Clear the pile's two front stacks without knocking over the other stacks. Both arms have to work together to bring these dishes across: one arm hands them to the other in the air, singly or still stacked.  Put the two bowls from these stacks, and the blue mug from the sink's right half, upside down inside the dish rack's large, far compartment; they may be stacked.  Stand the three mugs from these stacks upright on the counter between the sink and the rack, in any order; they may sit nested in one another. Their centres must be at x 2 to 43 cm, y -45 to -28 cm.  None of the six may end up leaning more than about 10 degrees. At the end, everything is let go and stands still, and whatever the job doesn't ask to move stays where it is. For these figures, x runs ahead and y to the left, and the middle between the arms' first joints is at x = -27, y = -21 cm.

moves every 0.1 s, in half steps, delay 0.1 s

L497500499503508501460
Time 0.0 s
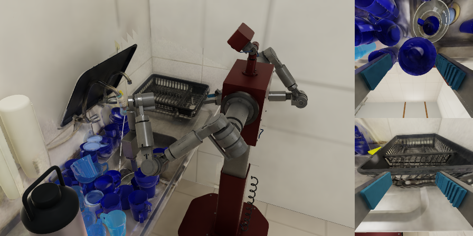C535 R547752659414537535538501593074e671715604 L460730486504600498540501592074e476699448

L496502500507514501460
L488500498513528501480e502480445
L483500496519542503492e506476429
L484500493521554504500
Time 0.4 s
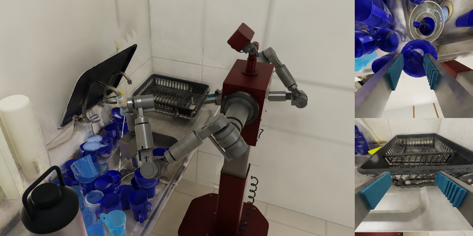C535 R547752659414537535538501593074e671715604 L458729486502600504557495582033e477698443

L484500493524564505500
L490498491523566504500
L496498491520566502500
L504498490517566504500
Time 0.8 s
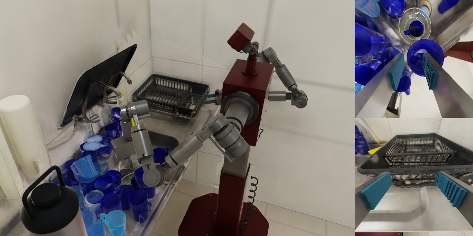C535 R547752659414537535538501593074e671715604 L455729484504598519590488541031e479696433

L511498489515568505500
L520498490512568504500
L527498487510568503500
L533502485506570504500
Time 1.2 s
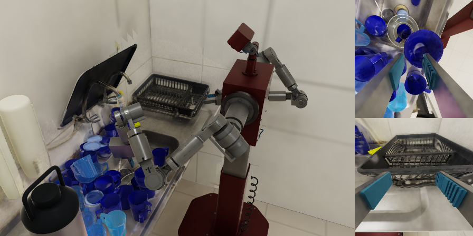C535 R547752659414537535538501593074e671715604 L459728482513596524599490486031e481696429

L534506484504570505500
L534510484506570504500
L534514482505570502500
L526516485504562500500
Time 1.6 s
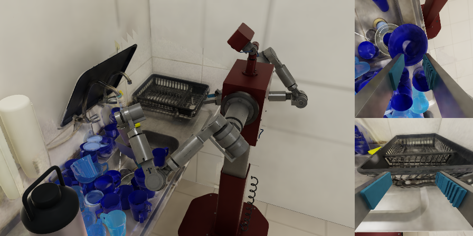C535 R547752659414537535538501593074e671715604 L466730478521596518576495435031e481696428

L519516488504552500500e502494488
L511514491504534498500e502490484
L506510493502518499500
L502504499502508499500
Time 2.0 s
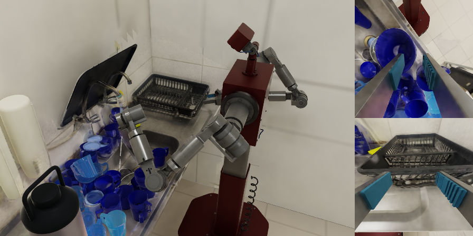C535 R547752659414537535538501593074e671715604 L470733475526596512549497413031e482695427

hold
hold
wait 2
L504512500
L507522501499498498500
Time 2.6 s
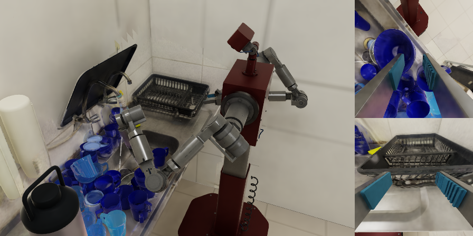C535 R547752659414537535538501593074e671715604 L470734475527596512547498412031e482697426

L512536504
L515544505498498496500
L510532503498498496491
L505518502500500500491
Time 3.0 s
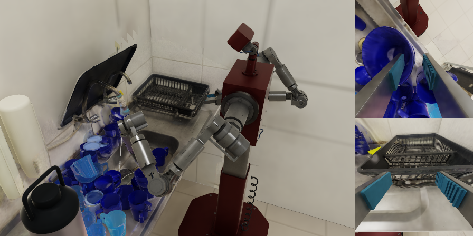C535 R547752659414537535538501593074e671715604 L473741476528595511548496412028e484700426

L503508501500500500475
L500502500500500500477
hold
hold
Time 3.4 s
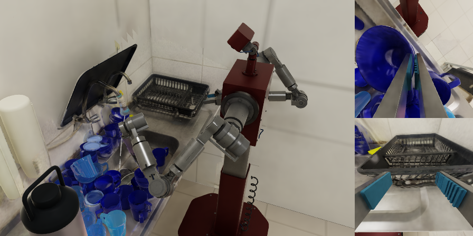C535 R547752659414537535538501593074e670716605 L473742476528595511548496412004e485701426

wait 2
R486494497497498503500 L500492500
R472490496496498506500 L500482500
R446478490493494514500 L499466507
R423470486487492521500 L498452516503502503497
R401460484482490525500e448566573 L496450543512510508497
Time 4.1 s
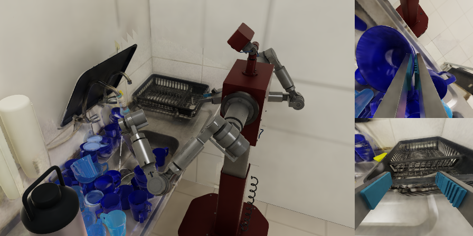C535 R536747657409530529534511594074e664723611 L473736477527595512547497412004e482699428

R386452480479488528500e430570578 L493456568517514510497
R384446480476488527460 L492472596522518512497
R385444482474486526460 L491488620524522516497
R386440484468486522479 L492500629522522517497
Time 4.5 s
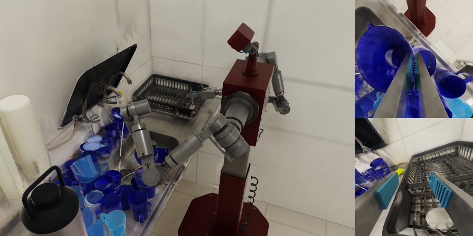C535 R514738653403517518522531592045e650735624 L471730494522595522537512408004e479697436

R388436485464486517491 L494508630519520516497
R394430483456484509500 L496516633518518517497
R401428484450484503500 L495520632518516517497
R417432482443484493500 L497520631517516515497
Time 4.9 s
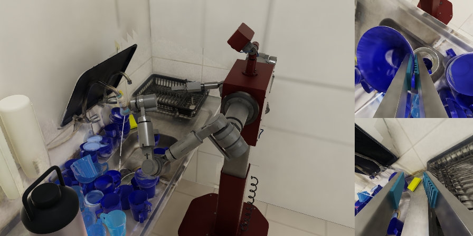C535 R490725649401511502509561579031e626741642 L470732523513593533520530407004e477702453

R433432480439484482500 L498522633516516517497
R456440477439486473500 L500522632516516519497
R472448473438488469500 L500520632518516518497
R486462467440494464500 L500514632522516521497
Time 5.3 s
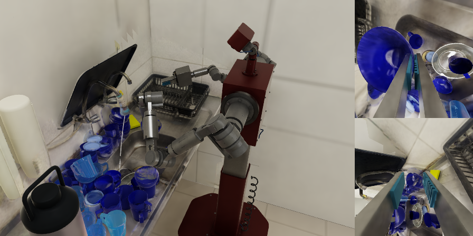C535 R478713643404524484515589544031e601736657 L469736551506590544503544410004e479705469

R496470458440496460500 L500512634525518524497
R499480444442498459500 L503506618524518523497
R498488436443504456500 L502502601524516521497
R492498421445510455500 L501500571517512515497
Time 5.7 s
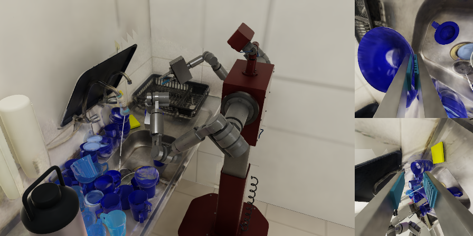C535 R477708635415541468544590501031e582728660 L469738578498581559483558420003e483709479

R486504408446514457500 L502498542510508509497
R477512397452520461500 L501498519506504504497
R469518387456522462500 L500500504
R467518397464520469500
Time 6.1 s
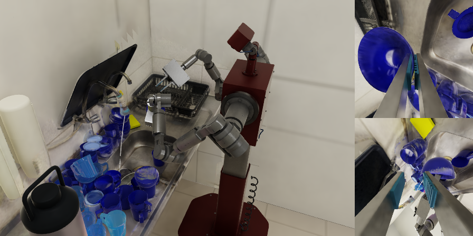C535 R473711614425553460566564460031e567723649 L469738586496576565475562425003e485710482

R469516413473520476500
R477512438482514483500
R484506461492508490500e489488494
R493502483496504495500e496492510
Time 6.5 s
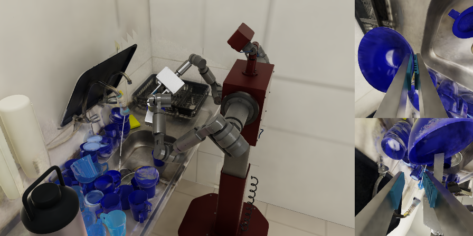C535 R467714596429558459569542441031e560721636 L469738586496576565475562426003e485710482

R500502496
hold
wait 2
R491512506
R482524509499498503500
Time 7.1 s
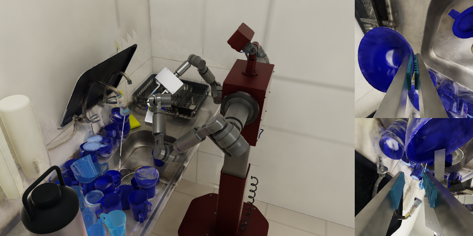C535 R467714596430558459569542441031e560720637 L469738586496576565475562426003e485710482

R476538514
R470546517499498503500e518510523
R477534512498500501491e512504525
R486520508498500501491
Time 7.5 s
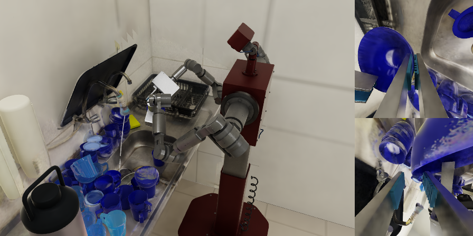C535 R461722599429556458569543441028e562722639 L469738586496576565475562426003e485710482

R495510504500500500475
R501502502500500500477
R500500500500500500495
R500500500502500499495
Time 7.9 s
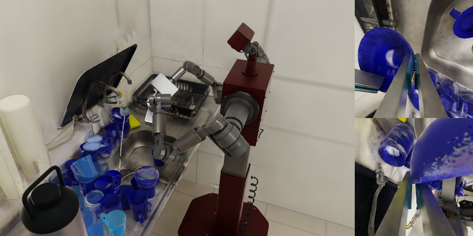C535 R460724599429556457569542441005e563723641 L469738586496576565476562426003e485710482

R500500500503500501495
hold
hold
hold
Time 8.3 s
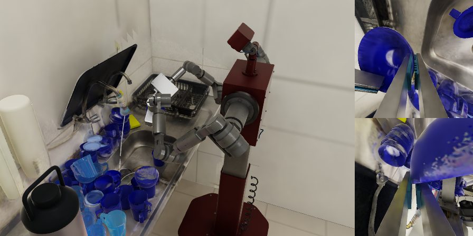C535 R460724599429556457569542441005e563723641 L469738586496576565476562426003e485710482

hold
L500498500500500500527
L500498500500500500527
L501492491500498500511
L502482484
R498494516502494506495e504494526 L500474459497502499500
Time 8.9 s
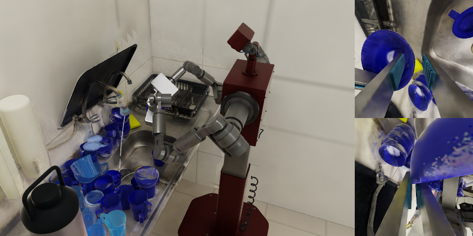C535 R460724599429556458569543442005e563722642 L469737585496576565475562426029e485710481

R498490531508488510495e507492538 L497472434493504499500
R493484561522480521495 L491480404488506498500
R490476586531472533495 L489486383484510498500
R487476607540470540495 L487496372482512499500
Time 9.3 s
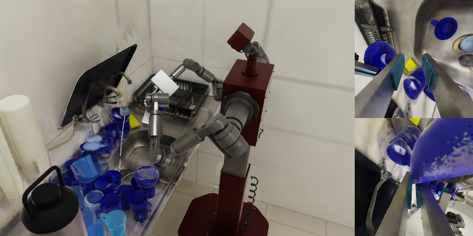C535 R459722608428552455569559458005e565721650 L469732568500580560472557423030e480707472

R486478614546468544495 L486500365480512498500
R486488614552474544495 L483500362478510498500
R484494608555482545495 L484496364480510498500
R484508599560490540495e529510518 L485498363480512498500
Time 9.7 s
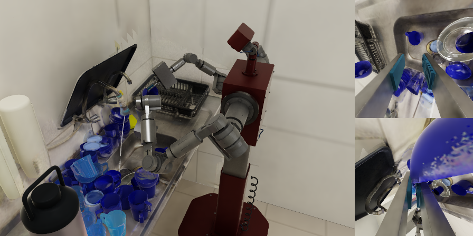C535 R456718633421544456548588500005e571718663 L466732539506589546466545418030e477701455

R486516592562494540495e533520508 L485498362478510500500
R490532586564498536495 L486502365480510499500
R493542583567504533495 L485506362480510498500
R497556583573506524495 L486512365481510497500
